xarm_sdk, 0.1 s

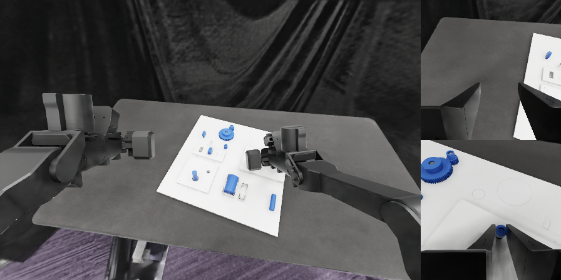R 514 -124 42, 71 18 -68, 24 -97 0, 9. L 408 283 194, 75 6 -66, 8 -100 0, 43. Camera 131 31 555, 63 7 -77, 10 -99 -1
right.set_servo_cartesian([513.6, -124.2, 41.9, -179.9, -47.4, 13.7])
right.set_gripper_position(92)
left.set_servo_cartesian([408.0, 283.4, 193.6, 179.9, -48.7, 4.5])
left.set_gripper_position(421)

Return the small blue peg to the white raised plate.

right.set_servo_cartesian([511.3, -124.4, 35.7, -180.0, -49.5, 13.8])
right.set_gripper_position(0)
left.set_servo_cartesian([407.9, 283.3, 193.3, 179.9, -48.7, 4.5])
left.set_gripper_position(425)
